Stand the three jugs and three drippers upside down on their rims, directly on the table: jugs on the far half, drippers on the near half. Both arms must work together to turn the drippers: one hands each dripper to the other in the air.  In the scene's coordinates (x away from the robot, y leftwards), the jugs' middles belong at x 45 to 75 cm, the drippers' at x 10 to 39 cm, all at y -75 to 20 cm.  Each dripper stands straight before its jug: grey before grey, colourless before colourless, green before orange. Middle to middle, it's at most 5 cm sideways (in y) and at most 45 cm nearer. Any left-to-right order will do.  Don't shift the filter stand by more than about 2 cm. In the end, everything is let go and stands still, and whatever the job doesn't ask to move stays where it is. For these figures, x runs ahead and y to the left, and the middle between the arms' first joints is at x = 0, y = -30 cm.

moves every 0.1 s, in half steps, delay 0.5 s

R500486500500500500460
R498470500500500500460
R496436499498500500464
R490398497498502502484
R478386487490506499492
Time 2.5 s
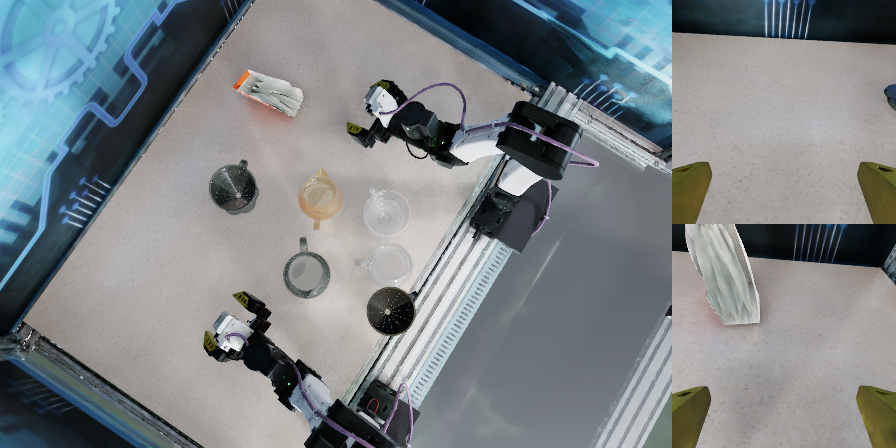C581 R512826373424540551553493585094 L441825255424537554555492583094

R474402471481510490500
R475442449467516478500
R482468438460520471500
R490480435455526467500
R492484439453530466500
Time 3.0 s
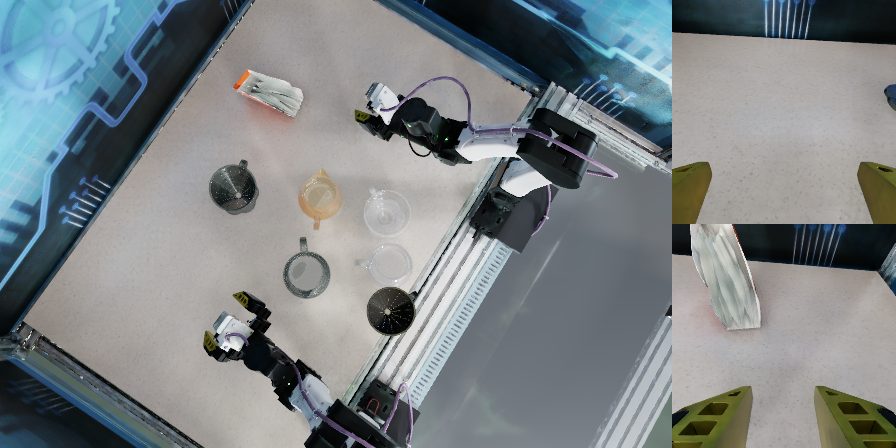C581 R512818373424541551553493585039 L441825255424537554555492583094

R492496439453532462500
R496504436452532460500
R499508434453532462500
R499508434455532461500
R499512432455532461500
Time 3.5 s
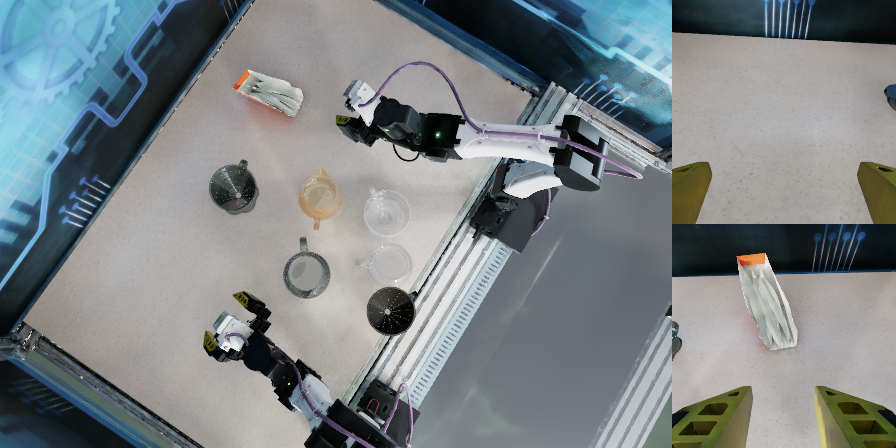C581 R501802360430556544556505583039 L441825255424537554555492583094

R499516428455530461500
R500524423453528462500
R502528419453528462500
R499532417451528462500
R499534415451526462500
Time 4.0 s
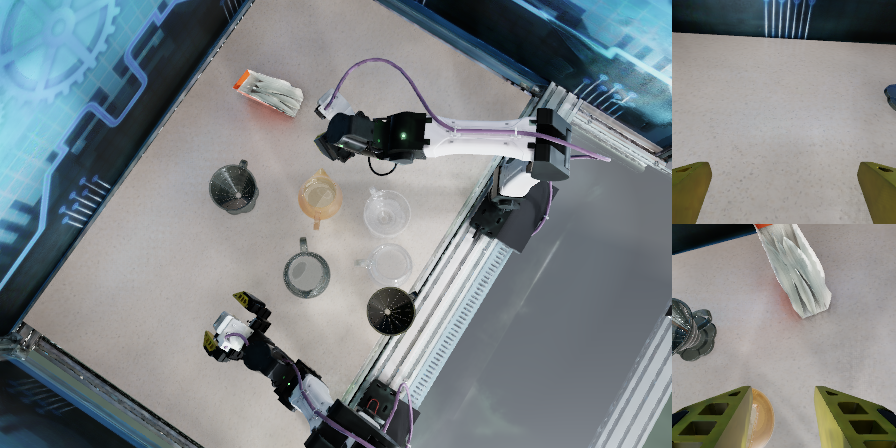C581 R493801349446577535568515572039 L441825255424537554555492583094

R501538417453524462500
R506538423457522463500
R516532437466518468500
R522534451472516471500
R523532463479512477500
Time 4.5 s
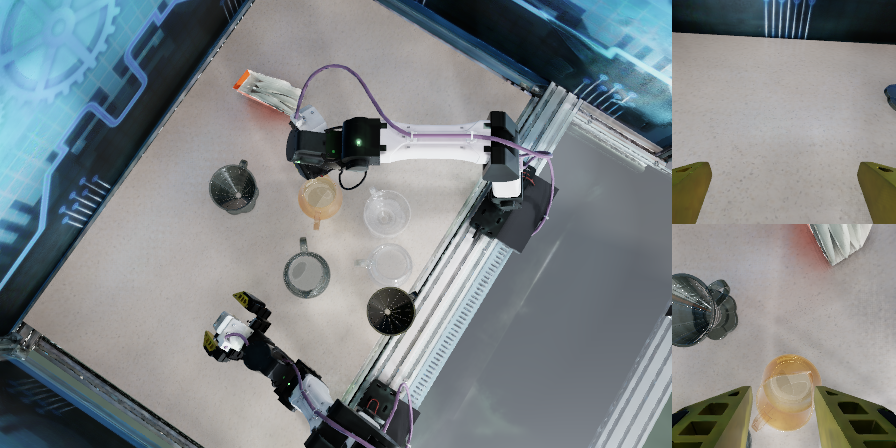C581 R486805335464591518580520557039 L441825255424537554555492583094

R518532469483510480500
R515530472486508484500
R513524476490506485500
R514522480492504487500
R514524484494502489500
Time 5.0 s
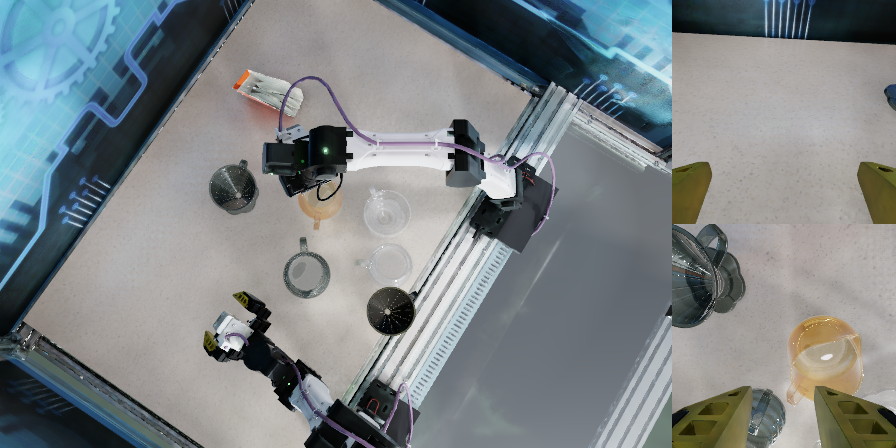C581 R482812324477597501587520544039 L441825255424537554555492583094

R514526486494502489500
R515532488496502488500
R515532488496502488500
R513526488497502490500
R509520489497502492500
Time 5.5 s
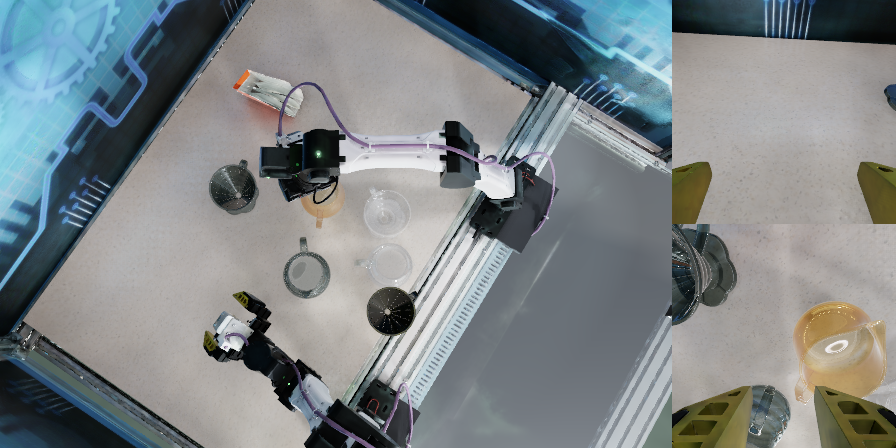C581 R482816322481598497590519540039 L441825255424537554555492583094

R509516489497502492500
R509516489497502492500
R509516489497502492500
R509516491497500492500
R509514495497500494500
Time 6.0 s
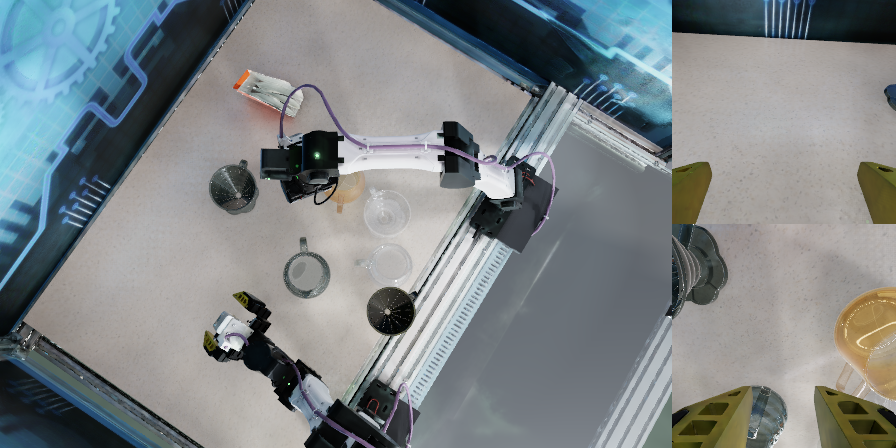C581 R483818321483598496590517540039 L441825255424537554555492583094

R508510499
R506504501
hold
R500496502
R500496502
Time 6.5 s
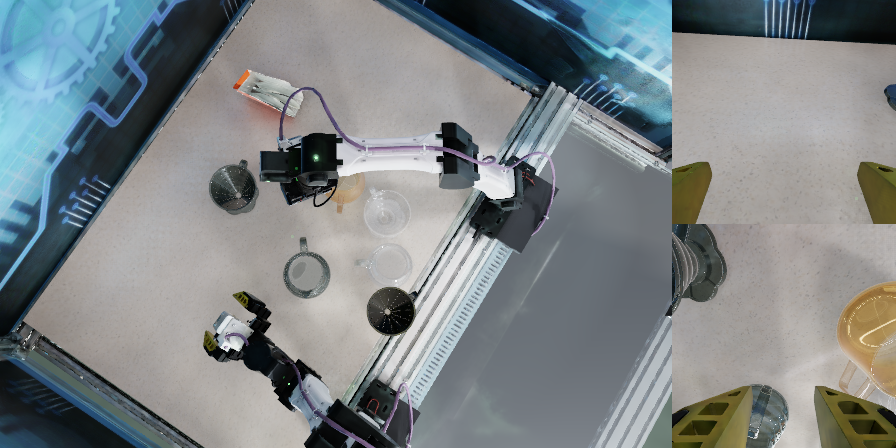C581 R483819320484599495590517539039 L441825255424537554555492583094

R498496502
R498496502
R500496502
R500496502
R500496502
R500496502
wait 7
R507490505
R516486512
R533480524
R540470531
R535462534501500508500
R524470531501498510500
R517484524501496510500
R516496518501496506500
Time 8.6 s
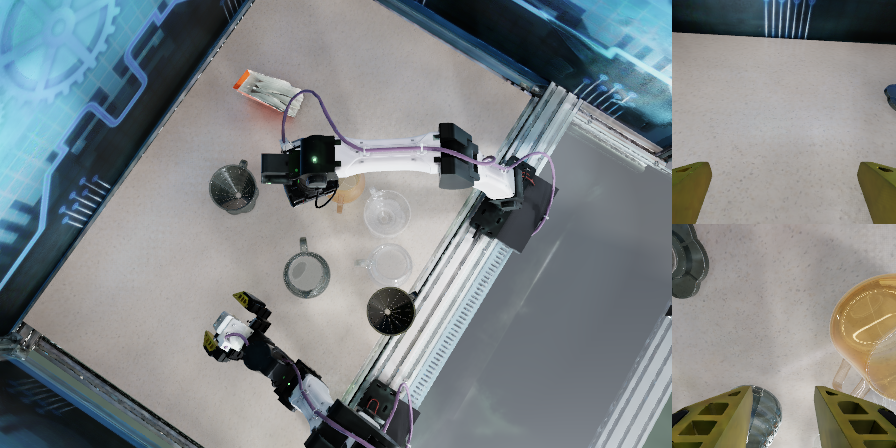C581 R486822320488599495591513539039 L441825255424537554555492583094

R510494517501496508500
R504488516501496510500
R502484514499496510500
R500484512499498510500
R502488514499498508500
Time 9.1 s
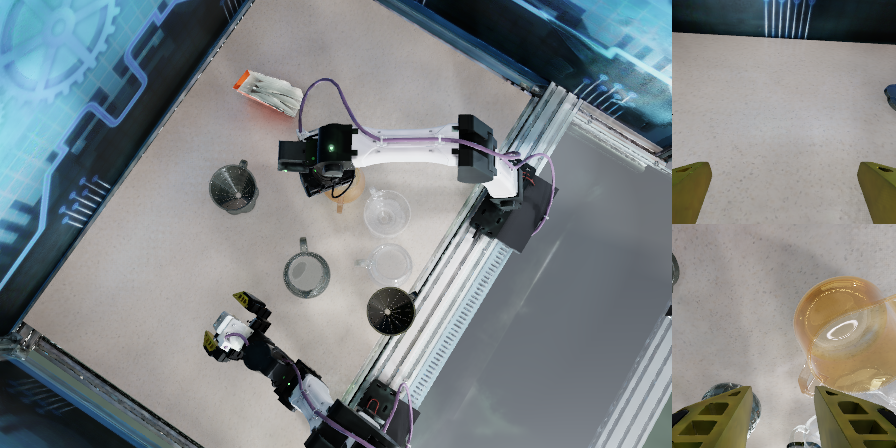C581 R495821325490599495592512538039 L441825255424537554555492583094

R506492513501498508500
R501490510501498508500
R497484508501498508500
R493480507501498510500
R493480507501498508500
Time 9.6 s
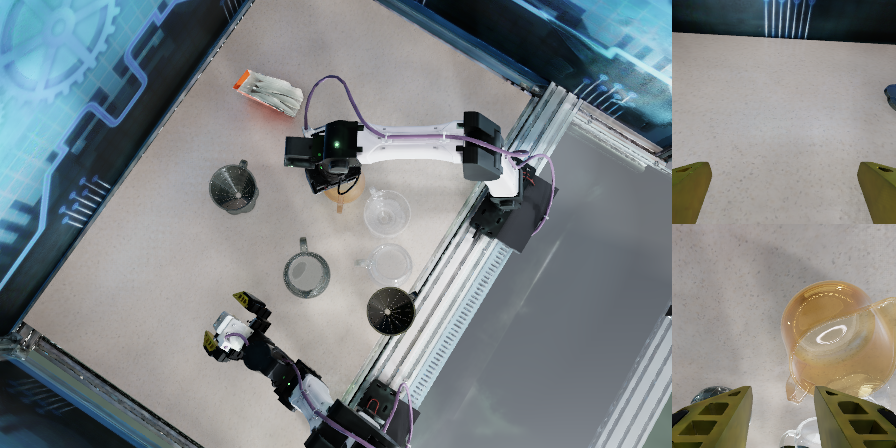C581 R497822327489599495591512539039 L441825255424537554555492583094

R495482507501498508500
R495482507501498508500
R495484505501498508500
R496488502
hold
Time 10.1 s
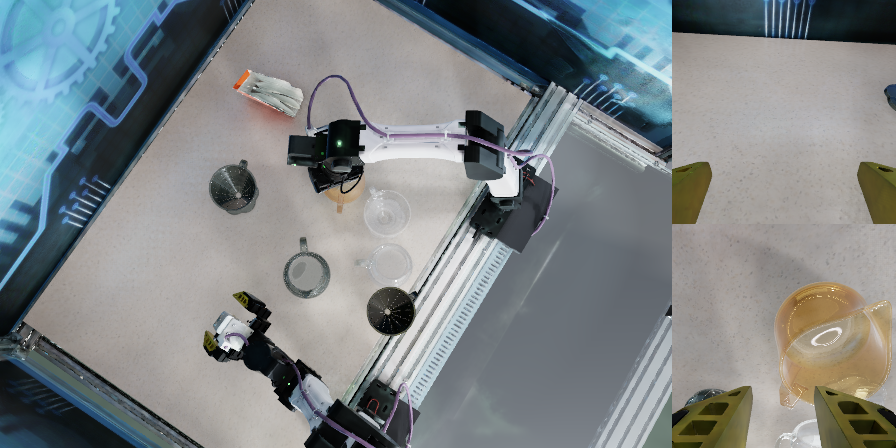C581 R499823328489599495591512539039 L441825255424537554555492583094

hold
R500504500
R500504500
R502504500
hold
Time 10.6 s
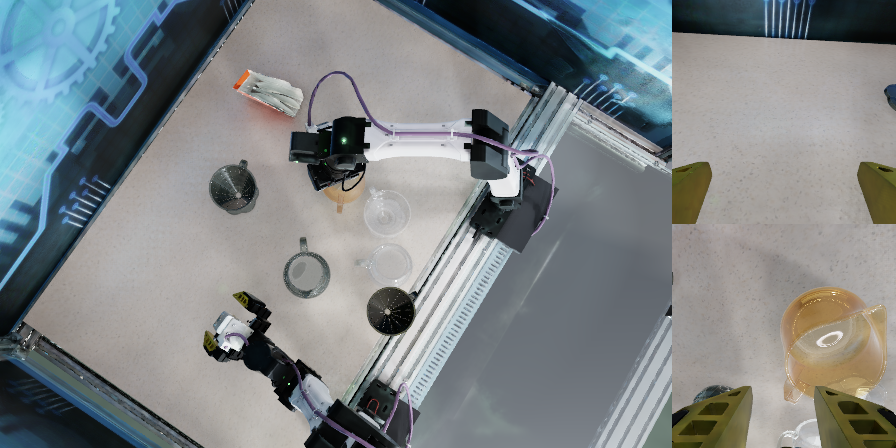C581 R498821328485599495591516540039 L441825255424537554555492583094

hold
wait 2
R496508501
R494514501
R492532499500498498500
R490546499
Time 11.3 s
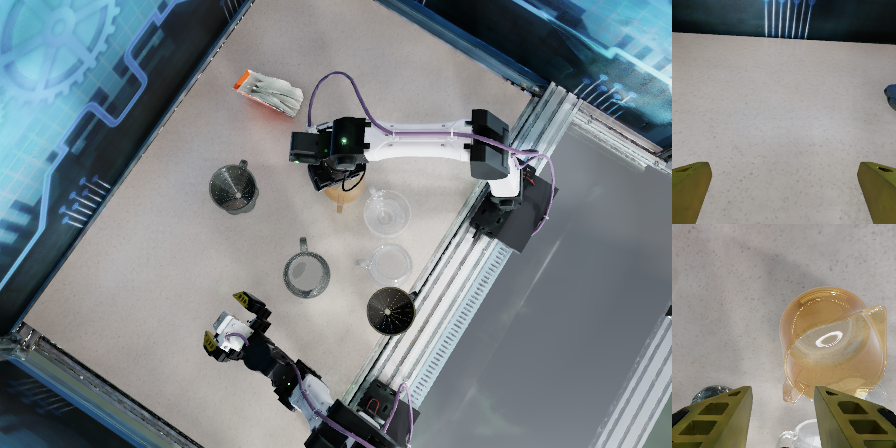C581 R498821328485599495590515540039 L441825255424537554555492583094

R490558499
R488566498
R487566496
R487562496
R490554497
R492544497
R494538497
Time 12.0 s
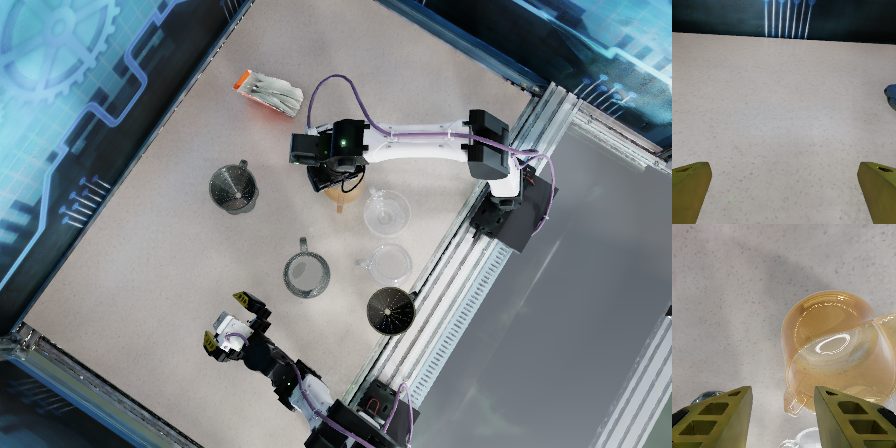C581 R497825328484599495590517540039 L441825255424537554555492583094

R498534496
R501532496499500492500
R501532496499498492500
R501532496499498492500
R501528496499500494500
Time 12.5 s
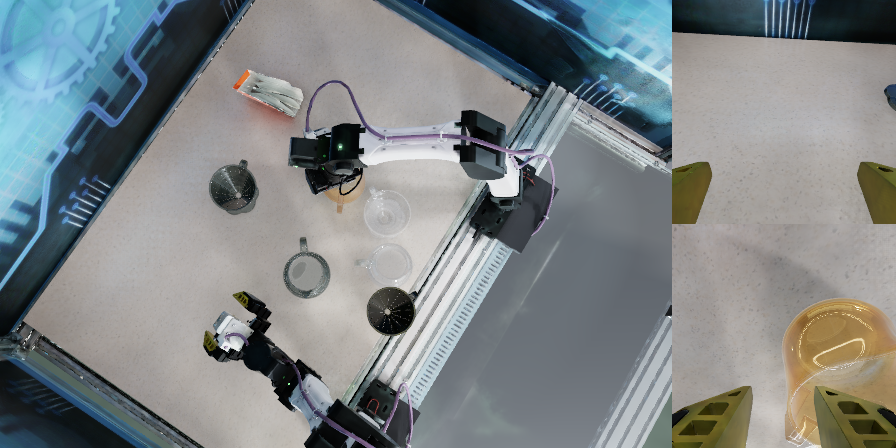C581 R496830328483598495590518540039 L441825255424537554555492583094

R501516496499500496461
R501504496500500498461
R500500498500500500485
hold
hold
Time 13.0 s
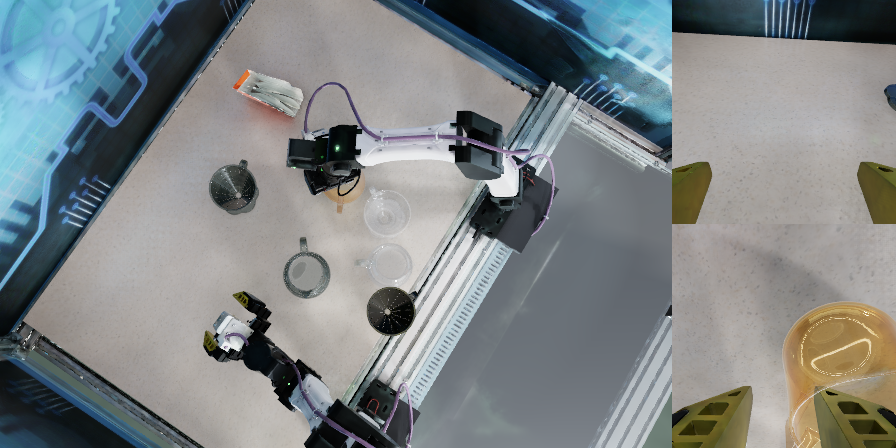C581 R495833328485599495590516540039 L441825255424537554555492583094

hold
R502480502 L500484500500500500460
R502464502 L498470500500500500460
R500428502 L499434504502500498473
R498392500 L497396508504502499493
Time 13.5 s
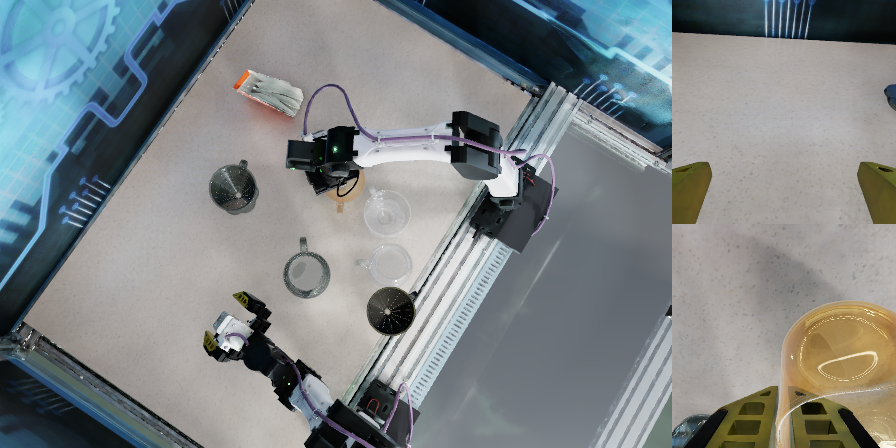C581 R495834328485599494590516540005 L441825255424537554555492583094

R498366500 L502386518507504491500
R508362499498500500496 L513406521508504481500
R520382495496500502496 L530452526505508463500
R525402493495502507496 L540480529506510451500
R521422487490502517496 L547484534507514449500
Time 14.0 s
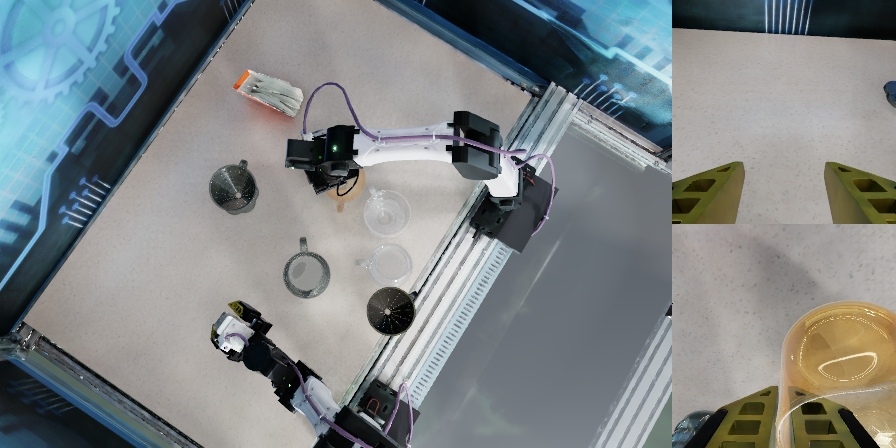C581 R494829328485599494590516540005 L442820255424538554555492583048

R508414485488502534496 L549474536512514450500
R496402482486502550496 L549464538516514452500
R482398482484502563496 L549460538516512452500
R466400484485504569496 L550458540516512452500
R456404488483506571496 L550460540516514450500
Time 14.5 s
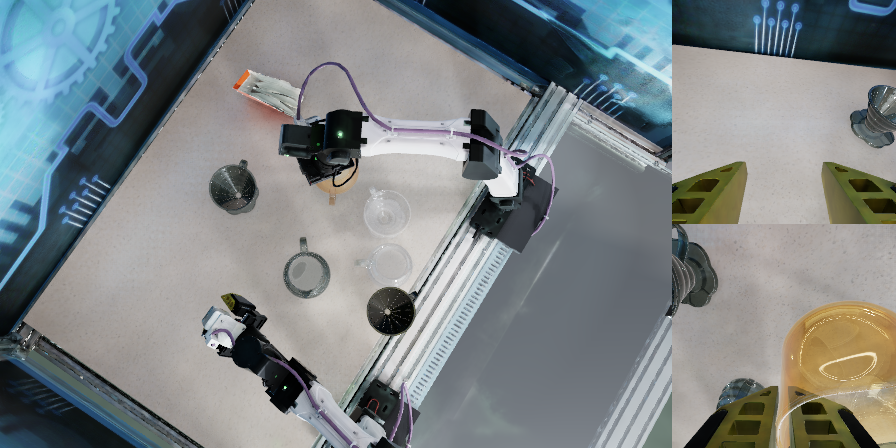C581 R491812328480598494589521540005 L442806259430544557555481581048

R448404489483506573496 L550466540515514448500
R446400489483504575496 L550474540513514446500
R444394489484504577496 L552474540513514446500
R444388487484504581496 L553470539513514448500
R444386487482504583496 L553466539513514448500
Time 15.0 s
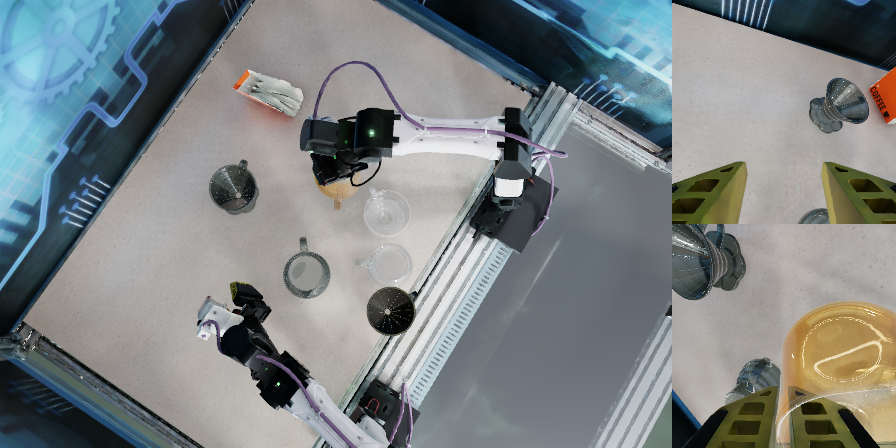C581 R494804325462592487583540538005 L448800266447555565552460575048

R444384487483504585496 L553464539513514448500
R444380487483502587496 L552462540515516448500
R444374489483502589496 L553462539515516448500
R446370489484502591496 L553462539515516448500
R448364487484502593496 L555458539515516448500
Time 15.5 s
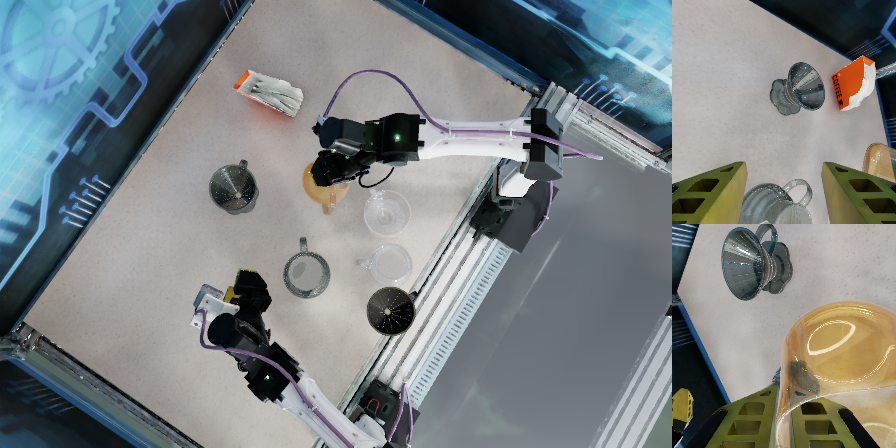C581 R490801322438576482570564532005 L454795273468560573542440568048

R452360486486502595496 L553456539515516448500
R462356487490500582496 L542464527511512462500
R471356492493498569496 L532474516507508475500
R472360487493498571496 L535472518506510471500
R476376483491498574496 L538464525510512464500
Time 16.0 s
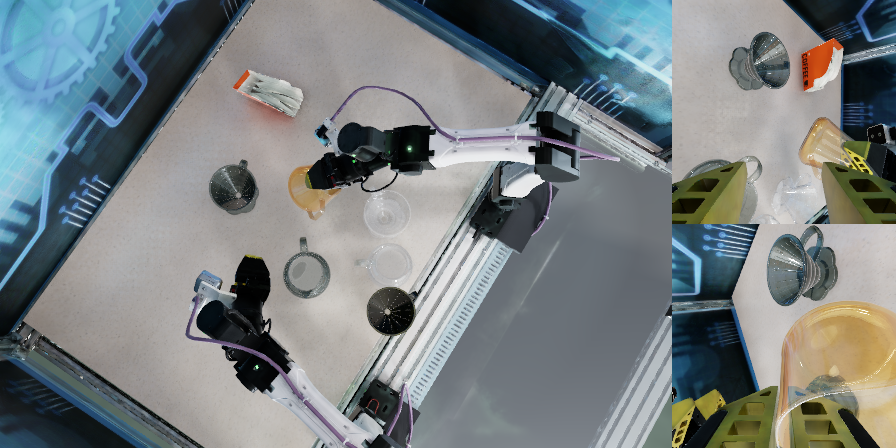C581 R484801320419554478550584522005 L459789280490559580528425560048

R477392481489498574496 L538460531511514460500
R478398483491498568496 L538464527512512464500
R480396486492500566496 L535466522510512466500
R487390490492500564496 L531468520509510473500
R491388491494500561496 L525466521509510477500
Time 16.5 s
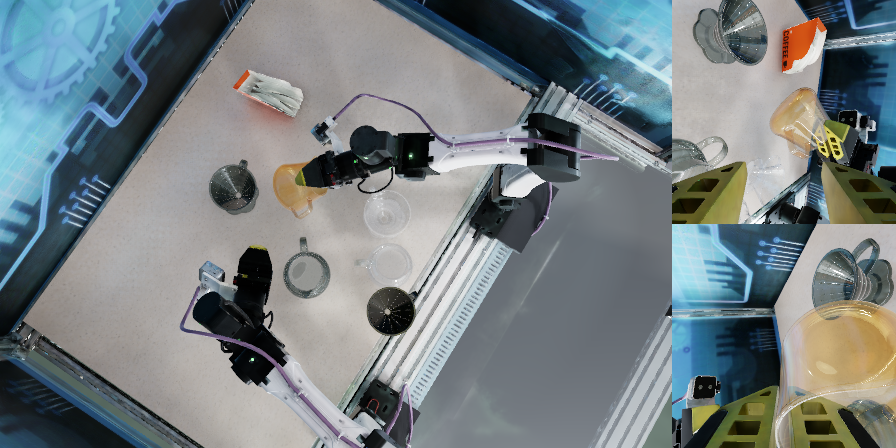C581 R479795320407531479528595516005 L464786284504555583515417554048

R495394493494500559496 L523468519509510479500
R497400492495502553496 L520466518510508483500
R501406492495502551496 L518466518510508483500
R501408492495502551496 L519464520512510484500
R503410496496502547496 L514466518511508489500
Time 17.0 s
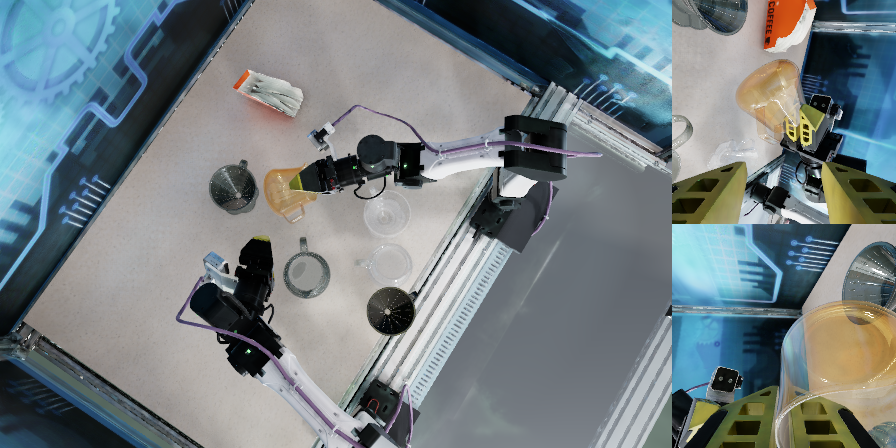C581 R476794318403512477510599512005 L468783288517550585501414550048

R506412499497502543496 L510470515509508493500
R508410501499502538496 L507472511510506497500
R508412499499502536496 L506472511510506499500
R508418499498502533496 L505476509508506499500
R508422499498502531496 L507478509508506499500
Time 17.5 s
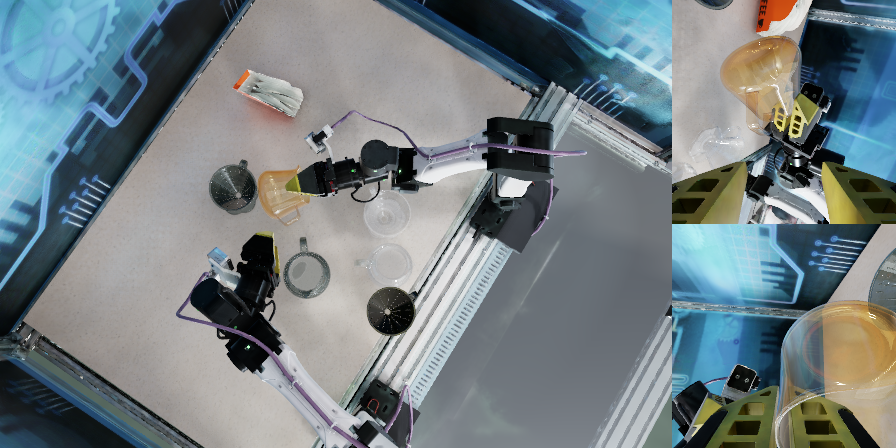C581 R474792316403500477498600509005 L470782290524546586492413549048

R508426499498502529496 L505482507506506501500
R508432499499502526496 L505486505504504501500
R508442501501500522496 L502492502
R506450501500500518496
R506460501500500514496
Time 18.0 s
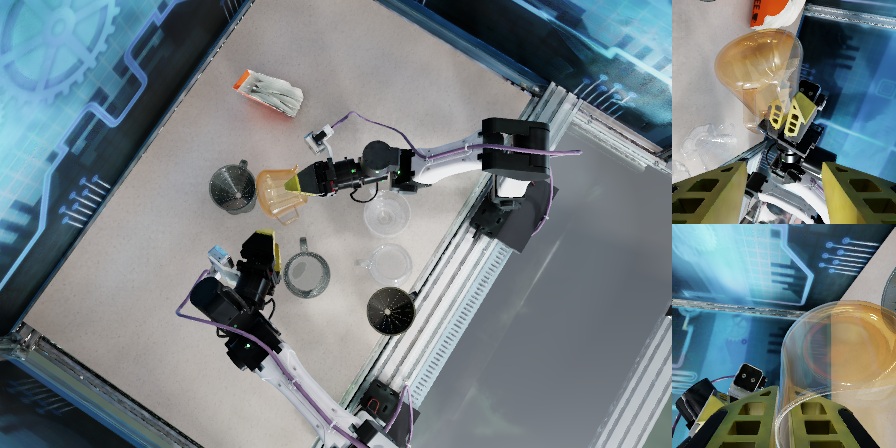C581 R474790316403495477493599508005 L471780291525544586491412547048

R504468501499500510496
R504476501501500508496
R502482500
R500492500
hold
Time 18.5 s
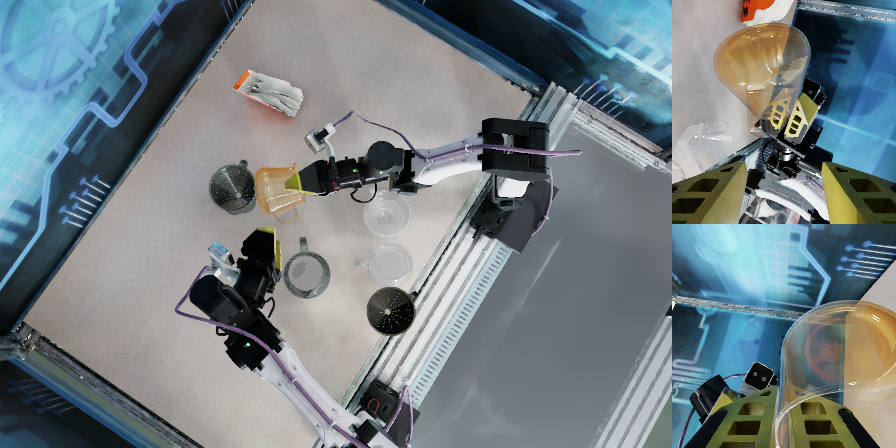C581 R474784316403487478485599508005 L471778292527542587492411545048

hold
hold
L502506504502500500500
L505512509504498498500
L515522520509496495500
